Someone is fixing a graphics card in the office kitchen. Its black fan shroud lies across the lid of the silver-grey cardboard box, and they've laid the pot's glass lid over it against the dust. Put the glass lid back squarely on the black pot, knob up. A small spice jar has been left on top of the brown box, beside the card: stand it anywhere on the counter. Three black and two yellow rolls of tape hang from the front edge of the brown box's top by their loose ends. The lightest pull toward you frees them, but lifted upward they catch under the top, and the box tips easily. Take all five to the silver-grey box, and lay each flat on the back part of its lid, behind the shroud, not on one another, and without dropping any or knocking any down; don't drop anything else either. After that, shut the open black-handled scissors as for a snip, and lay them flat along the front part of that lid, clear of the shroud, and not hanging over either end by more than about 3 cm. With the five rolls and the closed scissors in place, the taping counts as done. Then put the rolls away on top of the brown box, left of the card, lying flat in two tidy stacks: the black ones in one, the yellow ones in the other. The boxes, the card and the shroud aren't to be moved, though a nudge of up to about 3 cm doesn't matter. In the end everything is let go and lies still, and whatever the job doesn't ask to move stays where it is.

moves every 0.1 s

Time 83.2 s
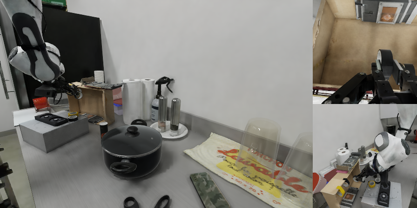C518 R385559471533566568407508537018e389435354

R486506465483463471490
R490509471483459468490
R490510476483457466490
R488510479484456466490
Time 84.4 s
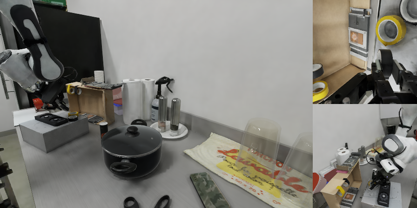C518 R377572448516576563473564428018e381430355

R498514501497490492490e514512504
R500517503499494495490
R501515505500497498490
R500512507
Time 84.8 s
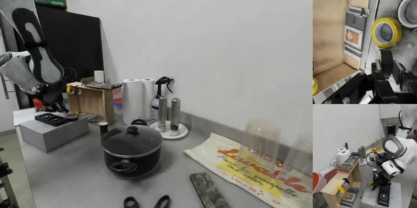C518 R377575447515577562480563425018e383431355

R498508509
R498504511
R497503512
R498502512
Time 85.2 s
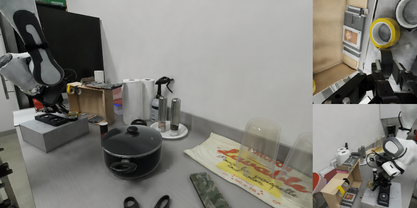C518 R377575447515577562481564425018e384432355

R499503510
R500503507
R501503504
R501502502
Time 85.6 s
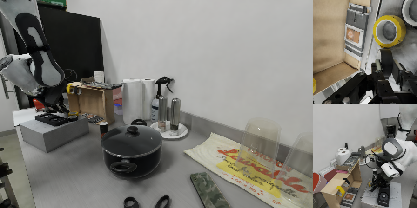C518 R377576449515576563482565426018e385434356

hold
hold
hold
R499499499
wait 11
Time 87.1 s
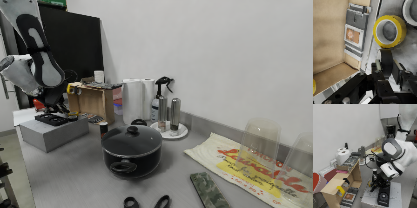C518 R377577449515576563481564426018e385434356

R500499499499500499515
R500499499499500499515
R500499499500500499515
R501499498500500500507e509501495
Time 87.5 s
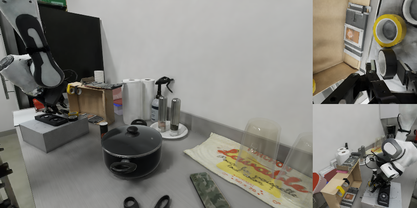C518 R376577449515577562481564426033e385434356

R501495495e510498490
R500491492
R500489490500501500507
R500486489500501499508
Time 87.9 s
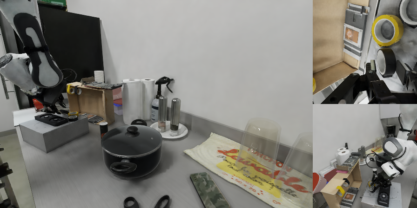C518 R376575448515577562481564425037e387433354

R495478492502506503507e503487479
R492470495504511507500e502484476
R489467512508524517500
R489467528512535525500
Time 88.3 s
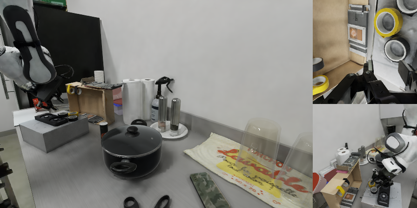C518 R373569447516577562469563429040e387430350

R485468542514543531500
R482470549516546534500
R481471555517548536500
R481473558517548538500
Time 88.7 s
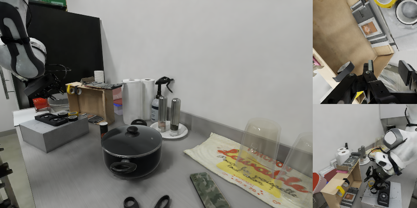C518 R367558460523573564422553467040e387430349

R482475560517549539506
R484476561517549540506
R486480562517547539506
R486483564518546538500
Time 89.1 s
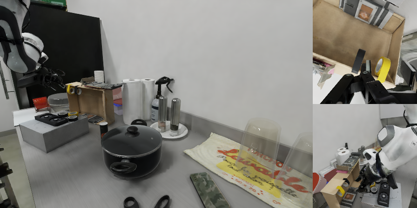C518 R362549474528571564404522517047e389435353

R494498558515533527500
R501512551513521518500
R507520540508512511500
R511522533506507507500
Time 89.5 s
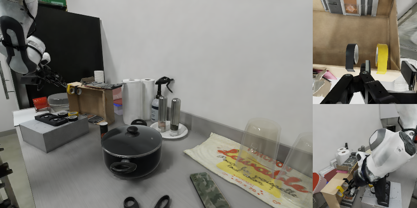C518 R360550485531570565408504539048e392442360

R512520530505504505500
R511517528504502503500
R510515527504502502500
R509515527504501502500
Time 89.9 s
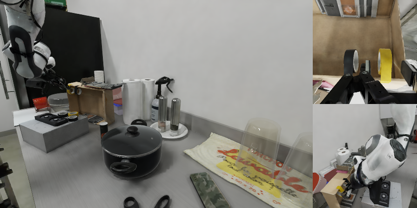C518 R363555489530570565409502541048e393448363

R507511523504501501500
R506508519503501501500
R505505515503501501500
R505503513503500501500
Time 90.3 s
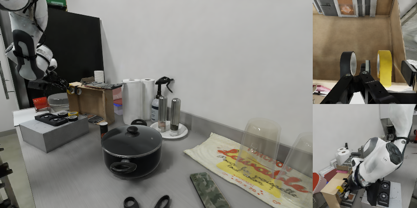C518 R363557492530570565409501541048e394451365

R505502512
R505502511
R504503510
R502504507
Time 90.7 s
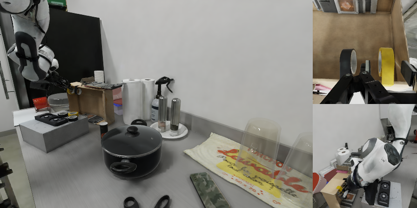C518 R364557494531569566409501541048e394452365

R500503504
R499501502
R498499500
R499497499
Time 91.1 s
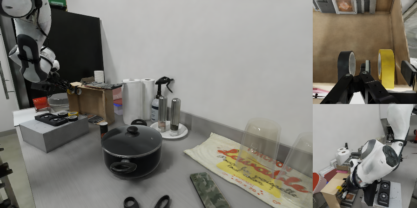C518 R364558495530569566409500541048e395454366

R499497499
R500497499
R501497498
R501498498
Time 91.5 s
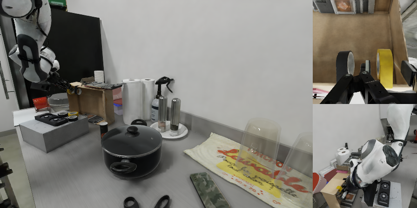C518 R364558495529569567409499541048e395454366

R501498498
R502498498
R502498498
R502498498
R501499498
R501500498
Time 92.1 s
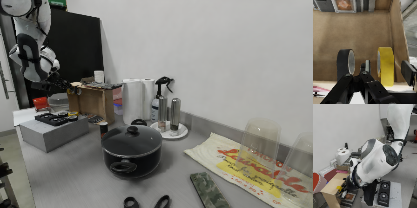C518 R364557495530568567409499541048e394454366

R500501497
R499501497
R499501497
R499500498
hold
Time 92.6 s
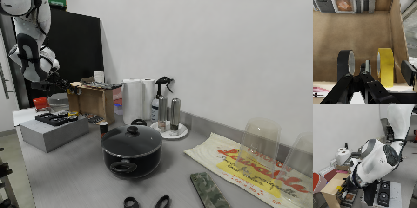C518 R364557495530568567409500541048e394453366

hold
hold
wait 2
R501501500500501500460
R501501500500501500460
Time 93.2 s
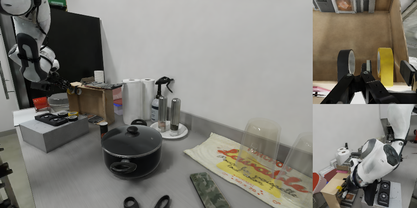C518 R364557495530568567409500541040e394453365

R501501500500501500460
R501500500500500500464
R500500500500500500474
R500500500500500500480
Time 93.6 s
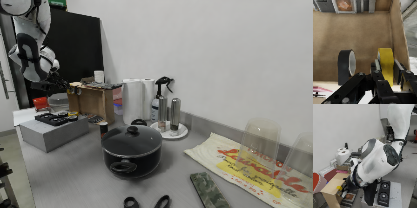C518 R364557495530568567409499541020e394453365

R495500488498500500480
R490499477496500501480
R486499461492498499490
R484498450488496498490
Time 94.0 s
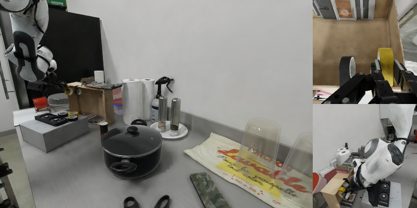C518 R362558490529570565409500541020e394451364

R497503447479489487490
R510508449472482477490
R521512454467477469490
R526515458465474466490
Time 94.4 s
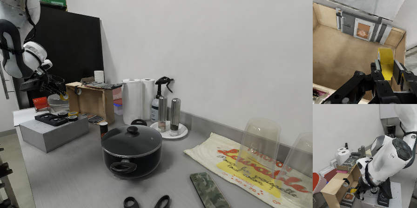C518 R365563473535580549406528521020e391443361

R525516462464473465490
R522516465464473465490e469489513
R517515471468476470490e471494515
R512513477473480475490
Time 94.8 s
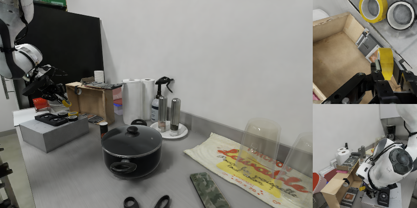C518 R372568463550580533418556488020e386441363

R506513486481486483490
R502515492487490490490
R499516497492494495490
R497518499494496498490
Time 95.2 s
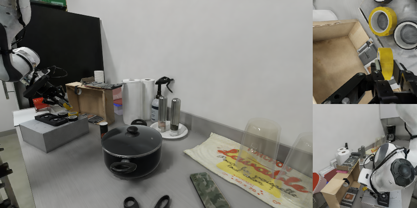C518 R376572459558576528429565471020e382441365

R494515502496497499490
R492513504497497499490
R491510505497497499490
R491508507498497500490
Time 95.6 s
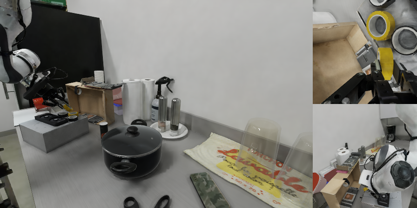C518 R376574458559576527430565470020e382442366

R492507507498497500490
R492507507498497500490
R493506507
R495505507
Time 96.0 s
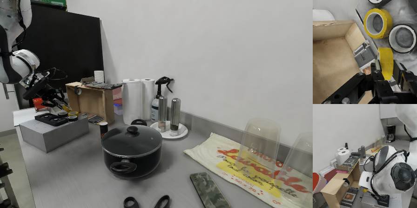C518 R374575458558577527430564468020e382443367

R497503506
R500502504
R501500502
hold
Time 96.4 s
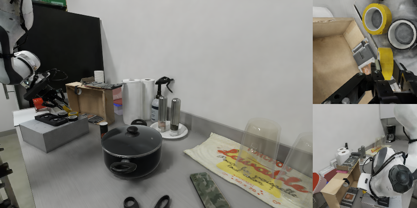C518 R374576460558577527431564467020e382445368

hold
R500498499
R500498499
R500498499
R500498499
R500498499
R500498499
R500499499
R501499498
R501499498
R501499498
R500499498
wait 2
R499499499
R497499499
R498499499500500500515
R499500499500500500515
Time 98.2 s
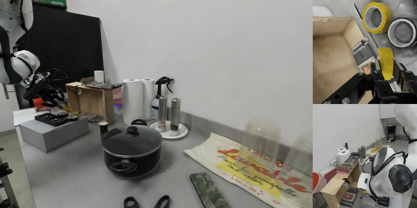C518 R373575460558577527430564467023e382445368

R499500499500500500515
R500500499500500500508
R497496498
R494492497
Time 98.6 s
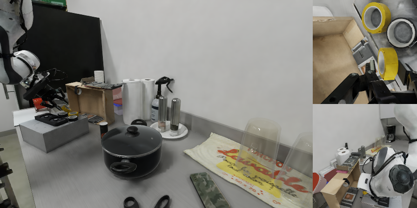C518 R373575460558577527431564467035e382444368

R492488496500501500505
R491486494500501500505
R490480494503503503505
R489474495505506506500
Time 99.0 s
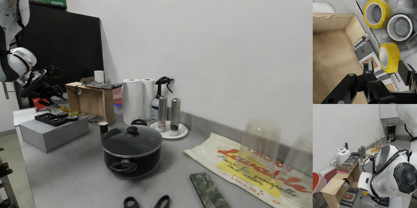C518 R370571460558576530431565468040e382442366

R495469504514511516500
R501466514521515525500
R509465521526517531506
R514466524529518534506
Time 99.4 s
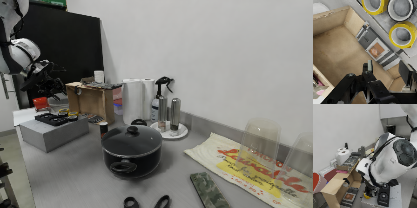C518 R370561465545581539415552491044e385436359

R513467526531518534508e518488472
R510468527531518535500e518495477
R508471531531518533505
R508473536531517532500
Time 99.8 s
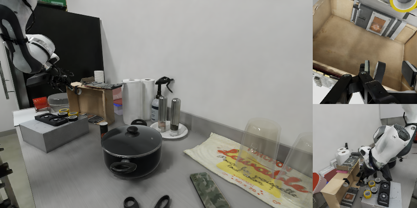C518 R375552472528577558404521518051e391435351

R507487538524512523500
R505503538517507516500
R502514535510504511500
R499519532506502508500
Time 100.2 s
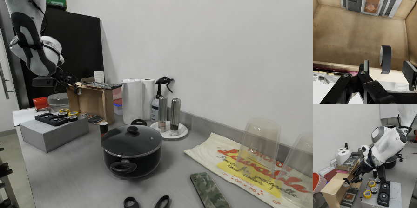C518 R378550479523569568404505527052e396439351

R501519530503502506500
R502518528502502504500
R504517527502501503500
R505517526
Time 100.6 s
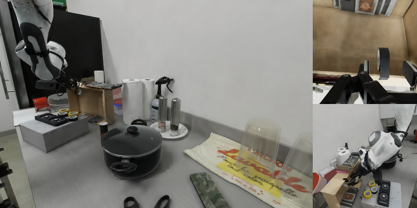C518 R377554484521569569404501528052e399445354

R505515521
R505512517
R504509513
R503507511
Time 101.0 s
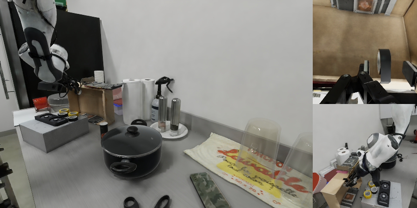C518 R378556486521569570404500528052e400448356

R503507510
R503506510
R502506509
R501505506
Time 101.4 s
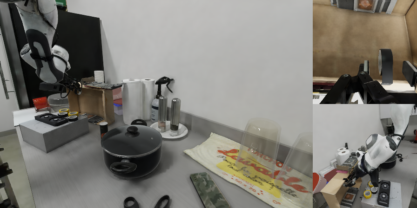C518 R379556488521568570404500529052e400449357

R500503503
hold
hold
hold
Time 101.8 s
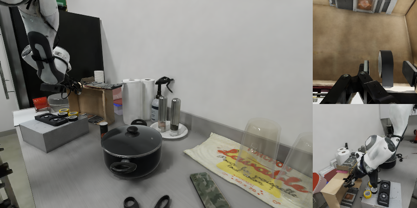C518 R379558489521568570404500529052e400450358

R500498499
R499498499
R499498499
R500499498
hold
R501499499
R501499499
R501499499
R501499499
R501499499
R501499499
R501499499
hold
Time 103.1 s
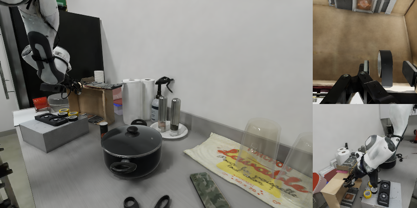C518 R379558489520568570404500528052e400450358

R501499499500500500460
R500499499500500500460
R500500499500500500460
R500500499500500500460
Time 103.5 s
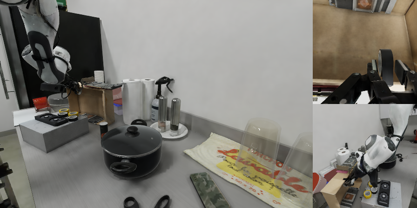C518 R379557489520568570404500528025e400450358

R499500499500500500470
R499500499500500500480
R496500487498500500482
R493499475497500501482
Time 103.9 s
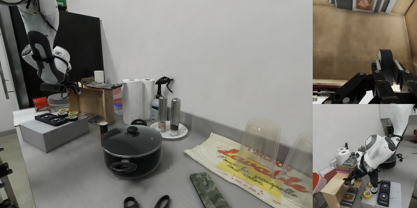C518 R379557489520568570404500528018e400450358

R487499460494497498482
R484499448492493496490
R480502450491482486490
R479505456491471476490
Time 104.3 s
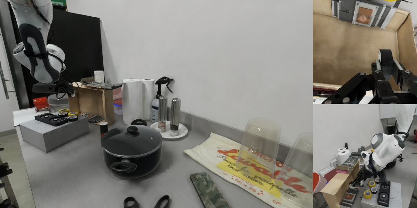C518 R373559476516572567401508515018e398443354

R480508466492463469490
R480511473492459466490
R480512478493457465490
R478511481493456465490
